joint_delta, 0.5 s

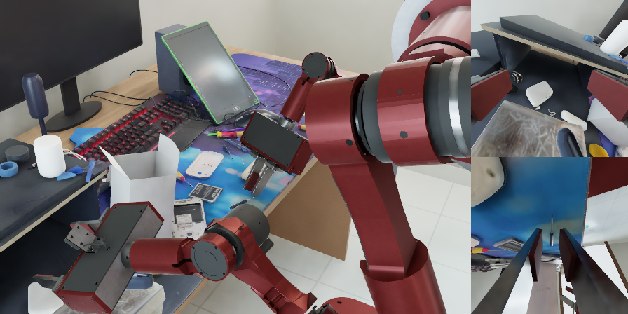R joints 107 -115 -85 -91 7 94 111, 389 -22 29, 21 53 -82, -93 36 0, 19. L joints -68 -97 104 -140 20 53 -24, 467 432 147, 93 3 -38, 14 -95 28, 92. Camera -88 859 716, 44 -73 -52, -86 -51 0

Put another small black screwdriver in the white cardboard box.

R497503500507504491497501 L498502500497499505500500
